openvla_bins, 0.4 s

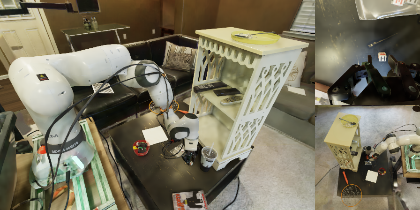R 214 364 987, 9 89 44, 83 -31 47, 38. Camera 900, -1 -81 -58

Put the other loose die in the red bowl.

128 129 128 128 128 128 114
